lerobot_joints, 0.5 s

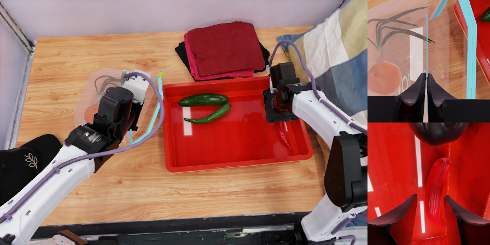R joints 5 106 70 -36 13 2, 373 -311 43, 33 -20 -92, -1 -98 21, 36. L joints -30 82 59 -15 -15 4, 368 146 167, 79 -16 -59, -34 -92 -21, 2. Camera 11 17 866, 40 -2 -92, -5 -100 0
{"right_j1.pos": 5.2, "right_j2.pos": 105.8, "right_j3.pos": 70.5, "right_j4.pos": -36.0, "right_j5.pos": 13.1, "right_j6.pos": 1.6, "right_grip.pos": 40, "left_j1.pos": -30.0, "left_j2.pos": 81.6, "left_j3.pos": 58.6, "left_j4.pos": -14.5, "left_j5.pos": -14.9, "left_j6.pos": 3.9, "left_grip.pos": 2}

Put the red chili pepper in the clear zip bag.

{"right_j1.pos": 4.5, "right_j2.pos": 107.2, "right_j3.pos": 68.8, "right_j4.pos": -34.8, "right_j5.pos": 13.1, "right_j6.pos": 0.1, "right_grip.pos": 39, "left_j1.pos": -30.0, "left_j2.pos": 81.6, "left_j3.pos": 58.5, "left_j4.pos": -14.5, "left_j5.pos": -14.9, "left_j6.pos": 3.9, "left_grip.pos": 0}
